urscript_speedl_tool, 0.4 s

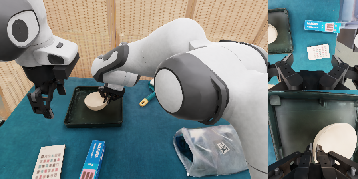R -121 606 616, -34 94 0, -94 -34 0, 6. L -214 351 341, -1 100 2, -5 2 -100, 85. Camera 670, 2 65 76, 100 -3 0

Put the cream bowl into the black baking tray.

speedl(in_tool([-0.001, -0.010, 0.027, 0.00, 0.00, 0.00]), a=5) # right
rq_move(255) # right
speedl(in_tool([0.000, 0.000, 0.000, 0.00, 0.00, 0.00]), a=5) # left
rq_move(0) # left
